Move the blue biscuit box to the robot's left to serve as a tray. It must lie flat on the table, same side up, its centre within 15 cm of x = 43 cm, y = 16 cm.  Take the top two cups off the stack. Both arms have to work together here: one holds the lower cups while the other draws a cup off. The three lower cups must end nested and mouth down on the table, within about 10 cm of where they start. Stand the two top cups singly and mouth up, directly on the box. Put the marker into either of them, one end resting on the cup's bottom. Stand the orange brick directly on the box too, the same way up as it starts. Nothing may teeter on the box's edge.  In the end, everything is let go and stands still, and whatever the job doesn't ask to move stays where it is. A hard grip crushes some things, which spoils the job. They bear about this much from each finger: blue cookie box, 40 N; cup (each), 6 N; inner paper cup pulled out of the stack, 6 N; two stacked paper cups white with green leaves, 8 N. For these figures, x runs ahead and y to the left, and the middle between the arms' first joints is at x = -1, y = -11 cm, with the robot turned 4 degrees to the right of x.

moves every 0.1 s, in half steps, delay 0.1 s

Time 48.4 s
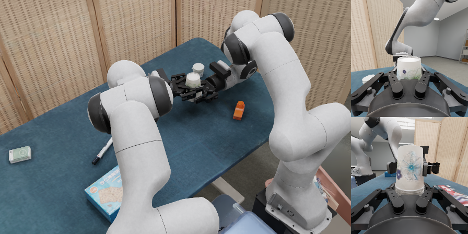C545 R512752529418500443443500582072e564660493 L525739535595500532532500405060e471662423

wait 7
L500494500
L500488500
L499478498
L501470497
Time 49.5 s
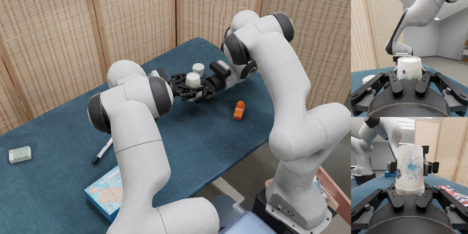C545 R512752529417500444444499583071e564660493 L525738536595500532532500405060e471661423

L501452497
L500440500
L498456501
L498466501
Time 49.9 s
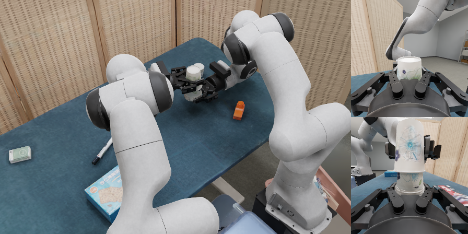C545 R512752530417500444444500583071e564660493 L525728535595500532532500405060e471656421

L502472499
Re489506497 L500460500
Re486506496 L498462501
L498484501
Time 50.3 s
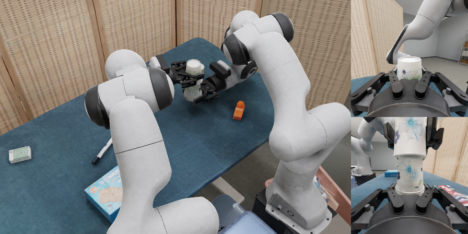C545 R512752529417500444444500583071e563660493 L525722535595500532532500405060e472652419

L500490500
L503486501
L501480502
L500480500
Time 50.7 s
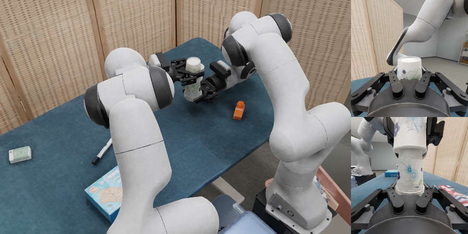C545 R512752529417500444444500583071e562661493 L525719535595500532532500405060e472650418

L498484501
L500482500
L501486502
L500492500
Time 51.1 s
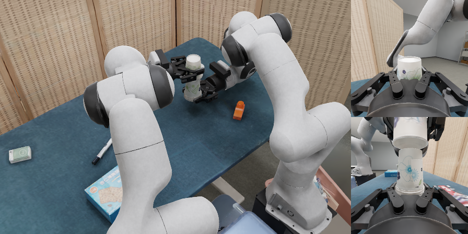C545 R512752529417500444444500583071e562661493 L525716535595500532532500405060e472648417

hold
hold
hold
hold
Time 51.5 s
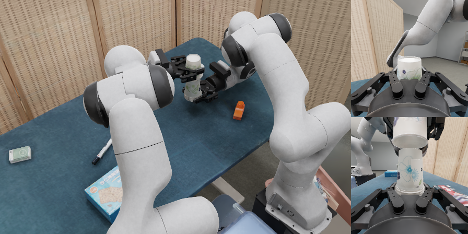C545 R512752529417500443443500583071e562661493 L525716535595500532532499405060e472648417

hold
hold
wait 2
L489502485486502496500
L478504469473504494500
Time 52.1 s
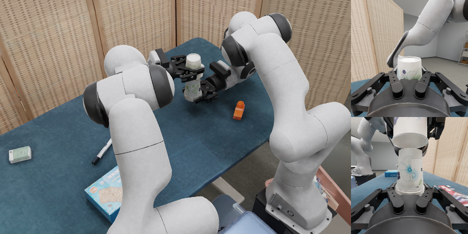C545 R512752529417500444444500583071e562661493 L524716535595500532532498405060e472647416

L468504453466506492500
L466504452463506491500
L470506453462506491500
L471506455462506491500
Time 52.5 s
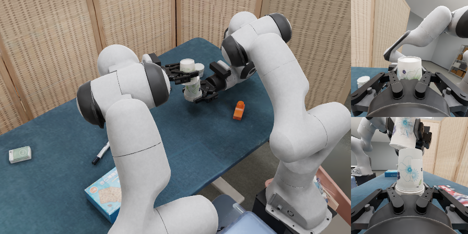C545 R512752529417500444444500583071e562661493 L518717527596501529528472408060e469644413

L471504455462506491500
L468504453463504491500
L468506453463504491500
L468504453462506491500
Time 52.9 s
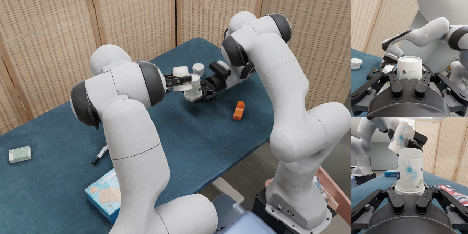C545 R512752529417500444444500583071e562661493 L512718518597502526523446419060e467641410

L468504453462506491500
L469504455463506491500
L470506453463506489500
L468506453462506491500
